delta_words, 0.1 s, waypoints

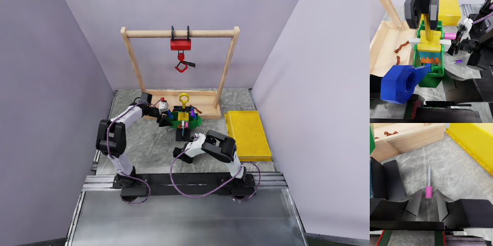R 96 950 433, 43 32 84, 89 1 -46, 42. L -84 801 524, 94 35 0, 1 -1 -100, 70. Camera 968, 0 85 53, 100 0 0

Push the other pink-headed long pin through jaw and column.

R left 1 up 1 away 1 tipaway 0 open 1 L right 4 up 3 away 1 tipaway 1 cw 2 tipright 1 close 42
